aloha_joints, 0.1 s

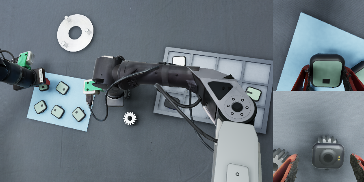R joints 23 169 -87 -17 -78 -7, 420 7 63, -2 18 -98, 100 0 -2, 58. L joints -22 138 -88 15 75 -63, 459 286 35, -1 -3 -100, 18 -98 3, 36. Camera 298 -215 852, 15 21 -97, 0 -98 -21
[-0.380, 2.417, -1.537, 0.262, 1.313, -1.102, 0.39, 0.403, 2.955, -1.522, -0.290, -1.354, -0.125, 0.63]

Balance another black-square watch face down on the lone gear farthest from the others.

[-0.432, 2.396, -1.537, 0.060, 1.217, -0.976, 0.26, 0.448, 2.810, -1.506, -0.048, -1.153, -0.379, 0.63]
